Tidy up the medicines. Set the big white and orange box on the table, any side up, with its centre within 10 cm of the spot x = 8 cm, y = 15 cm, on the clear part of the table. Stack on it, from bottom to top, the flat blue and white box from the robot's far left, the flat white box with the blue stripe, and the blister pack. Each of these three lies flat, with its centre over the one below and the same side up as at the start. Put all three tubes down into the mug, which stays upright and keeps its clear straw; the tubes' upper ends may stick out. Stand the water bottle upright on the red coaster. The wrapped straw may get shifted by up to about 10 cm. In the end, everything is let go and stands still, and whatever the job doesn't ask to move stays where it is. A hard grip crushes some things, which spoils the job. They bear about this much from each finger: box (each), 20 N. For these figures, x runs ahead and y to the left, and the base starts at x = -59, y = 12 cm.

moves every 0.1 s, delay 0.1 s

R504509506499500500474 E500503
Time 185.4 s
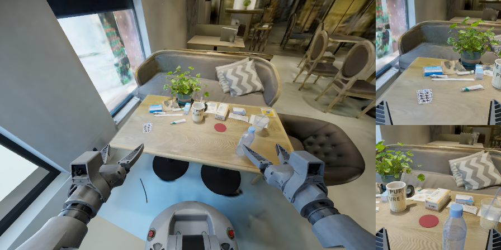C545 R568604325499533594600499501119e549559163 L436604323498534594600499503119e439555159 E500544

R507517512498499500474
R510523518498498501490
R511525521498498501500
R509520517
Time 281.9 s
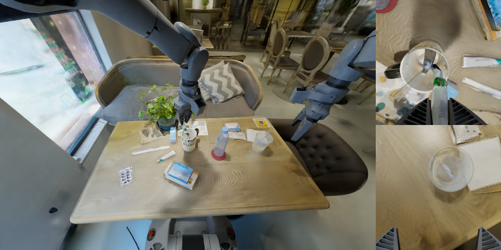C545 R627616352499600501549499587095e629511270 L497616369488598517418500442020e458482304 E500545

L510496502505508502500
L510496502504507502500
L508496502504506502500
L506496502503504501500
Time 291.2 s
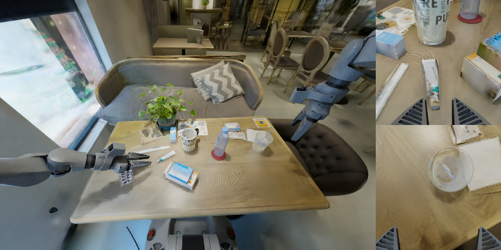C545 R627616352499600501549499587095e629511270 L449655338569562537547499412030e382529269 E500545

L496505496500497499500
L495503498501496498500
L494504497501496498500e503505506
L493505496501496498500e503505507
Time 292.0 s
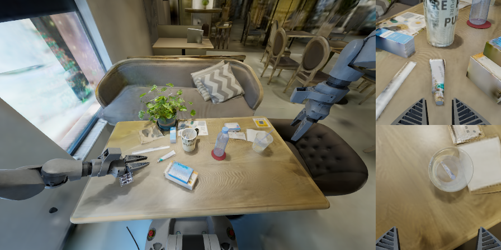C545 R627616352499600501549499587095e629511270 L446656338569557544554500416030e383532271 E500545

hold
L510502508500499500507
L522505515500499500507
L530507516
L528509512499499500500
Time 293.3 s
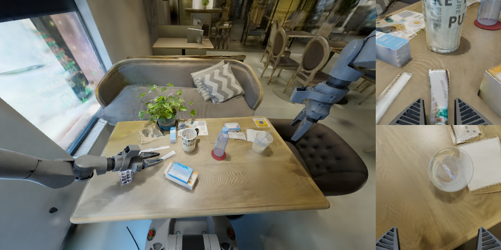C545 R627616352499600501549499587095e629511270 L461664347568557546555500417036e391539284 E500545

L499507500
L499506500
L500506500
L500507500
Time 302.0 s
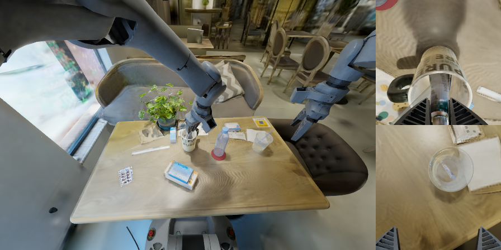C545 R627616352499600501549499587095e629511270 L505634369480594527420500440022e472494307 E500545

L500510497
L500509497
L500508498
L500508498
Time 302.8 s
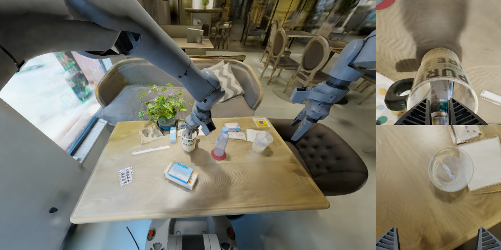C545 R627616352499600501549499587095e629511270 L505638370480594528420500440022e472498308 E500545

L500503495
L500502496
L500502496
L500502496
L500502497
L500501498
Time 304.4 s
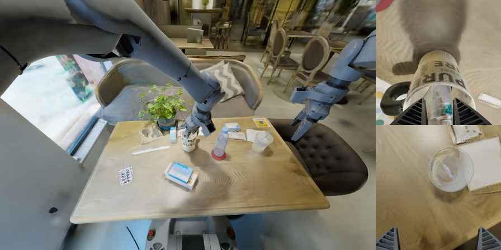C545 R627616352499600501549499587095e629511270 L505639369479594526420499440032e472498308 E500545

hold
L501487498
L502474496
L501462498499506498500
L499459498497512497500
L486466498496515496500
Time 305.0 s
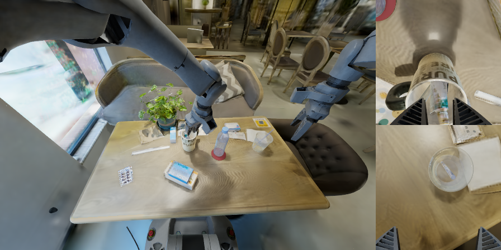C545 R627616352499600501549499587095e629511270 L505631366482595524416498445032e467492307 E500545

L475474496495516496500e453476497
L468489496494516497500e453487500
L466501495494516497500
L479502497496509498500
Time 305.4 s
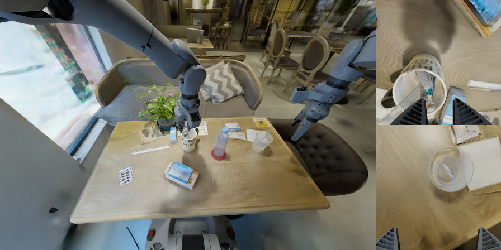C545 R627616352499600501549499587095e629511270 L496625363492598519405499468032e452485307 E500545

L480503497496509498500
L473507498495514498500
L480505498496509499500
L482506497496508499500
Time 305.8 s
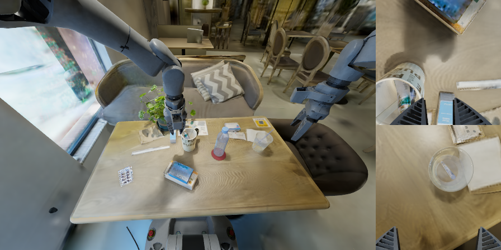C545 R627616352499600501549499587095e629511270 L487628361496599514401499483032e444485307 E500545

L478511496495512499500
L479510495495509499500e485512504
L484508495496507499500e488511503
L486508496496507499500
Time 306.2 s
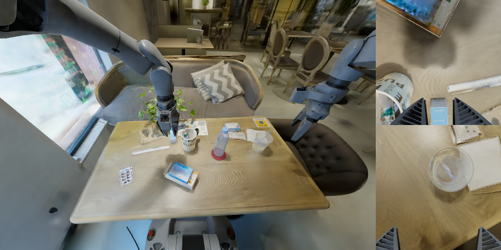C545 R627616352499600501549499587095e629511270 L479631360499600509400499497032e439488308 E500545

L488507496496506500500
L489506496497505500500
L494504498
L495503498499502500500
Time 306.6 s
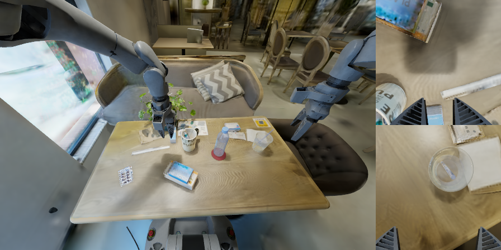C545 R627616352499600501549499587095e629511270 L474633359500600504400499506032e437491309 E500545

L494503498499502500500
L494504498498502500500
L494504499499502500500
L495503498499502500500
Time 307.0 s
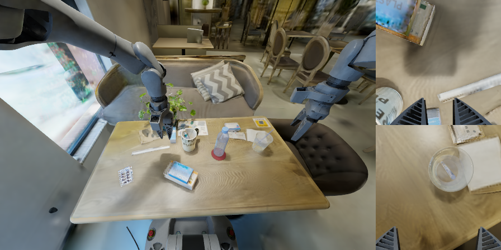C545 R627616352499600501549499587095e629511270 L472634359500600503400499510032e437493309 E500545

L495503497498502500500
L495503498
L498502499
hold
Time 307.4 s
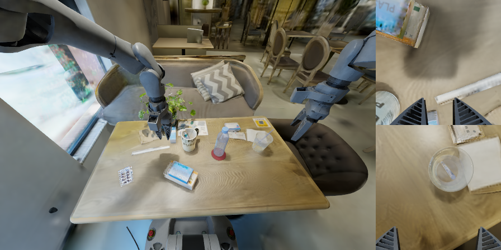C545 R627616352499600501549499587095e629511271 L470635358499600501401499512032e437494310 E500545

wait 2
B501501506
B501501511
B501501516
B501501518
B501501520
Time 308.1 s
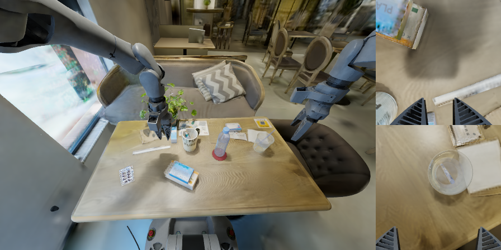C545 R627616352499600501549499587095e629511270 L470635358500600501401499512032e437494310 E500545

B501501520
B501501520
B501501520
B501501520
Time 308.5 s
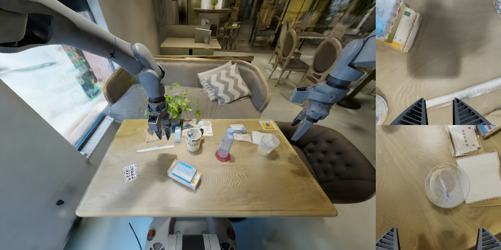C545 R627616352499600501549499587095e629511270 L470635358500600501401499512032e437494310 E500545

B501501520
B501501520
B501501520
B501500520
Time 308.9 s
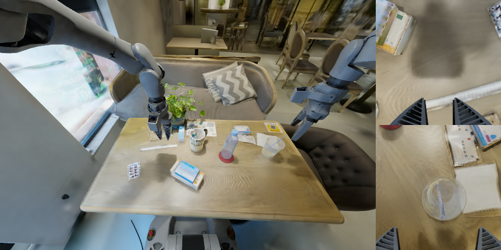C545 R627616352499600501548499587095e629511271 L470635358500600501401499512032e437494309 E500545

B501500520
B501501520
B501501520
B501500520
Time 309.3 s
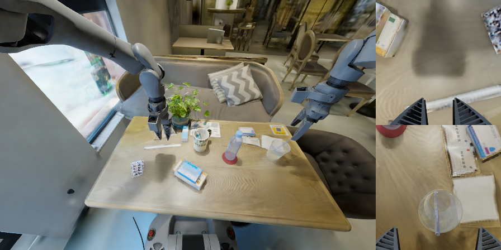C545 R626619355499600501548499588095e628513274 L469638360500600501401499511032e436496312 E500545

B501500520
B501500520
B501500520
B501500520
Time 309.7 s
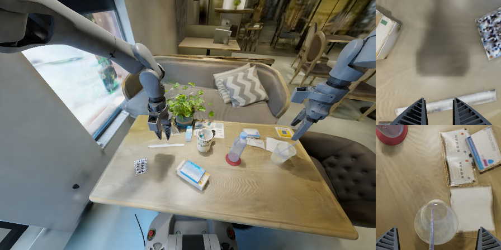C545 R626619356499600501548499588095e628513274 L468638360500600501401499511032e436496312 E500545

B501500520
B501500520
B501500520
B501500520
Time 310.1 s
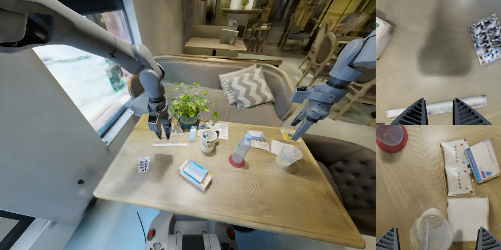C545 R626619356499600501548499588095e628513274 L468638360500600501401499511032e436496312 E500545

B501500520
B501500520
B501500520
B501500520
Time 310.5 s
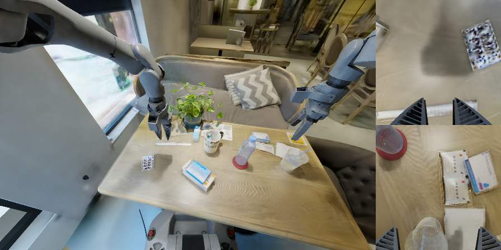C545 R626619356499600501548499588095e628513274 L468638360500600501401499511032e436496312 E500545

B501500520
B501500520
B501500520
B501500520
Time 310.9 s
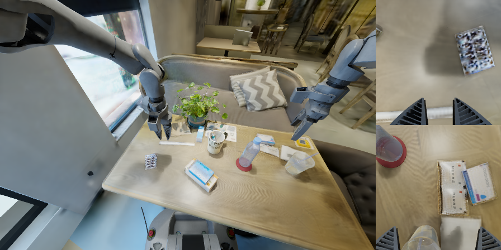C545 R628616352499600501548499588095e630511271 L471636357500600501401499511032e438494309 E500545

B501500519
B501500519
B501500520
B501500520
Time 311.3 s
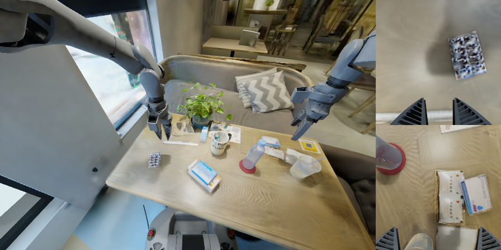C545 R628616352499600501548499588095e630511271 L471636357500600501401499511032e438494309 E500545

B501500520
B501500520
B501500520
B501500520
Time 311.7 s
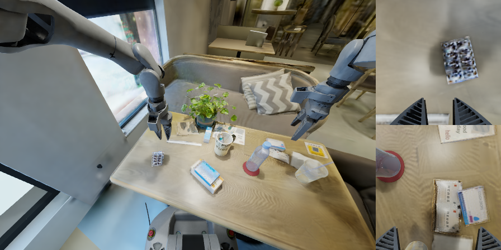C545 R627616353499600501548499588095e630511271 L470636357500600501401499511032e438494309 E500545

B501500520
B501500520
B501500520
B501500520
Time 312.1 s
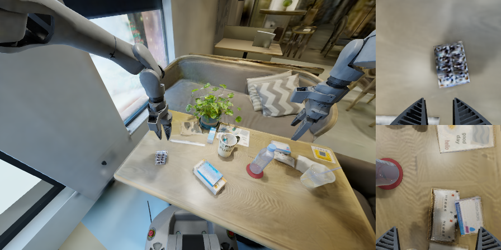C545 R627616353499600501548499588095e630511271 L470636357500600501401499511032e438494308 E500545

B501500520
B501500520
B501500520
B501500520
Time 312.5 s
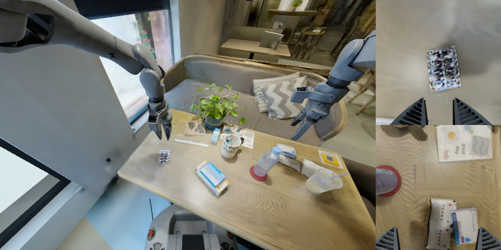C545 R623618353499600501548499588095e626513271 L466638357500600501401499511032e433496309 E500545

B501500520
B501500520
B501500520
B501500520
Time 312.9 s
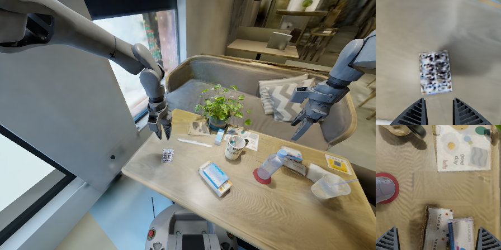C545 R625616354499600501549499587095e627510272 L468635360500600501401499512032e435493312 E500545

B501500520
B501500520
B501500520
B501500520
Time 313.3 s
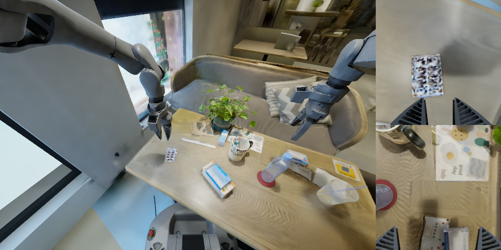C545 R625616354499600501549499587095e627510272 L468635360500600501401499512032e435493312 E500545

B501500520
B501500514
B501500508
hold
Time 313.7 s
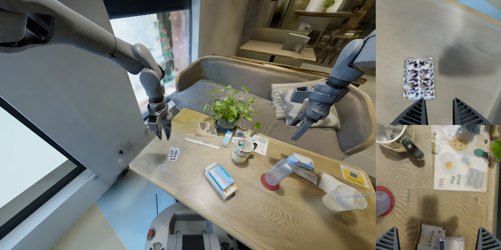C545 R625616353499600501549499587095e627510272 L468635360500600501401499512032e435493312 E500545

hold
hold
hold
R509506497
R518513494500499499500
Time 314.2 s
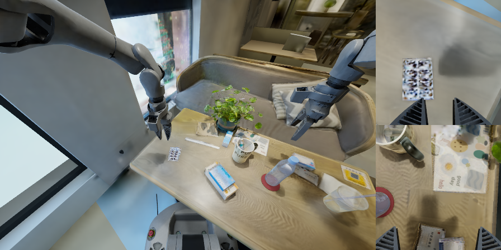C545 R626616353499600501549499587095e627510272 L468635360500600501401499513032e435493312 E500545

R525519490
R527521490500499499500
R523518491
R523519491
